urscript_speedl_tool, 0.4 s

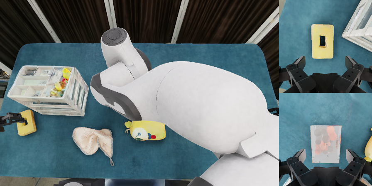R -72 711 307, 0 100 0, 52 0 -86, 85. L -533 724 132, 7 99 11, 91 -11 39, 85. Camera 841, -1 94 35, 100 1 0

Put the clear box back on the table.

speedl(in_tool([0.001, 0.001, 0.040, 0.00, 0.00, 0.00]), a=5) # right
rq_move(0) # right
speedl(in_tool([-0.001, -0.001, 0.000, 0.00, 0.00, 0.00]), a=5) # left
rq_move(0) # left
